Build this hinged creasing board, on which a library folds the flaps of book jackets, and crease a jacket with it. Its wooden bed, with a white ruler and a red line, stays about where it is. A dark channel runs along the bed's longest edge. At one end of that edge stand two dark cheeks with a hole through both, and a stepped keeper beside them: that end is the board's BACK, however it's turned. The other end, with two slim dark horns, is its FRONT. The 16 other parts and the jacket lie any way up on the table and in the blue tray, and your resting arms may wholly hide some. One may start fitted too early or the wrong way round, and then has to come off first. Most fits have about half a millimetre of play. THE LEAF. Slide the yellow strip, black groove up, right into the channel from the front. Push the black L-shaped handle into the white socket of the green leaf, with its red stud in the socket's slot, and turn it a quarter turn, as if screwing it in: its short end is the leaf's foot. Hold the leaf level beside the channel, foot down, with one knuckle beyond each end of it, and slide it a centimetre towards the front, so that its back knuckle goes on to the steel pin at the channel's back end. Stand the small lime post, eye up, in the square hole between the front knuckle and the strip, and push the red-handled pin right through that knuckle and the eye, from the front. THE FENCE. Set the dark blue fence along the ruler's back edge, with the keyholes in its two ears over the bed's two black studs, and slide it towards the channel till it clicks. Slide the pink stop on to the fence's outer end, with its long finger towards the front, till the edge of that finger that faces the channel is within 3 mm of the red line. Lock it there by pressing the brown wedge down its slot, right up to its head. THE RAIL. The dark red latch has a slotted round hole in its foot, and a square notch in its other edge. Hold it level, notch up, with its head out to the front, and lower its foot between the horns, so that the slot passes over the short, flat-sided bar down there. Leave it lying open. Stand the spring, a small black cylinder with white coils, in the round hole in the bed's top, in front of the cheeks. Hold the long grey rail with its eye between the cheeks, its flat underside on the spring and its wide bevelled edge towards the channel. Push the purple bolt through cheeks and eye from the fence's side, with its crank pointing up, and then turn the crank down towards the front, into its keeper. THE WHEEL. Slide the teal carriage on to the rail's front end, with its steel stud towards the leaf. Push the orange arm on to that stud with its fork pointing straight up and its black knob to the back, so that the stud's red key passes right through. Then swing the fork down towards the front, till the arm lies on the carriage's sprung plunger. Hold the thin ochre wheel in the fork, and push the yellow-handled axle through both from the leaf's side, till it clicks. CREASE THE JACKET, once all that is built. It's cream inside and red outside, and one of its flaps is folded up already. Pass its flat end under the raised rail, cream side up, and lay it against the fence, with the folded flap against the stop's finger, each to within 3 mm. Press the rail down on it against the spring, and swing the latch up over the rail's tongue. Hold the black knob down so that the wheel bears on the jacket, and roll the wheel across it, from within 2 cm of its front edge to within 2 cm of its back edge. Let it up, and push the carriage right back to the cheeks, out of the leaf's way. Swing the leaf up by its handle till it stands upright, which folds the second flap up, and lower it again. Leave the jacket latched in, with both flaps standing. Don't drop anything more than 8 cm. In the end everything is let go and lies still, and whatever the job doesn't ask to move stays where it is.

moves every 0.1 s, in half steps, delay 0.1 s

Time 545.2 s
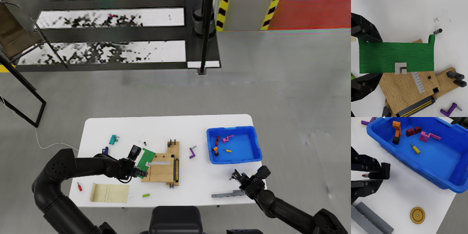C561 R580816331490587549563543436015e623706246 L445807335517596521589494455067e391678294

R453496465543466490490 L620432449506552508490
R461500465540468490490 L618432451506552508490
R459500469541468491490 L615432450503550508490
R461500472541464491490 L588446464505538506490
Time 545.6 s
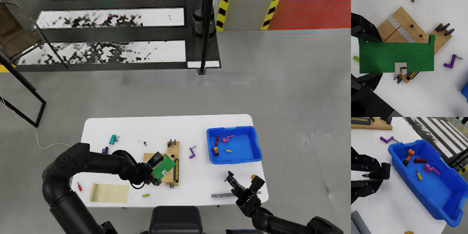C561 R571811329481566573579554472015e623708243 L468795324518597517567500426067e403669299

R465502471540464493490 L565462476505528504490
R469500476540464493490 L530482487501514502490
R469500476540462493490 L513492498
R470500480541460491490e483556475 L501496502
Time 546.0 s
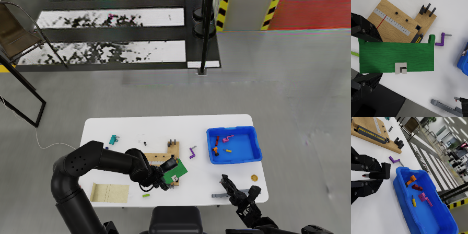C561 R562808326462541583584553513015e621717240 L479789319519597516554503416067e412663301

R471500482541460491490e479560476 L501496502
R476496485541462491490
R473494488541460491490
R473492491541460491490
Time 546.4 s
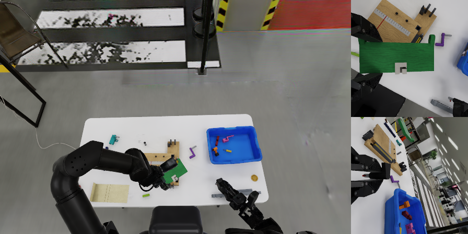C561 R554806321438519576576538552015e617728237 L478788319518597516554503416067e412663301

R474490495541460491490
R472490496540458490490
R473490498540458490490
R474488499539458488490
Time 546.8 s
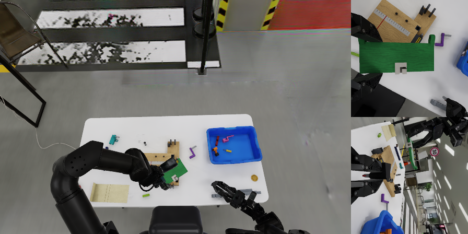C561 R547803318417504556555515582015e611740239 L479788319519597516554503416067e412663301

R472490499540458487490
R473488501540458487490
R470488500540458487490
R471486502539458485490
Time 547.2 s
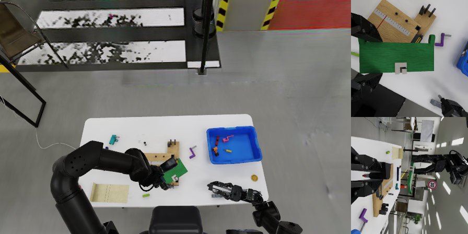C561 R541801315403500526526486596015e603749248 L479788319519597516554503416067e412663301

R471486502539458485490
R471486502541458484490e463518553
R468486501540460483490e467510550
R470482503541462484490
